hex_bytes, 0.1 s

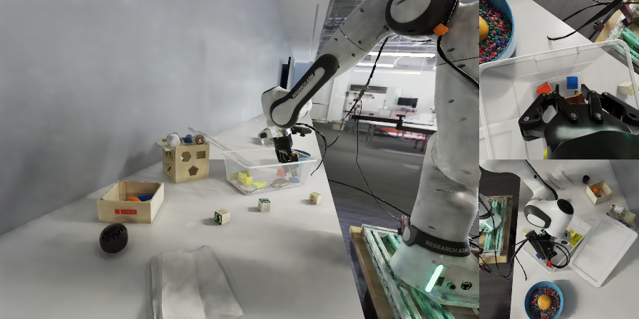R 238 316 904, 36 93 4, 31 -8 -95, 57. Camera 358, 2 29 96, 100 -8 0

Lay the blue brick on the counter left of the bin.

7FF80282680580A80858F
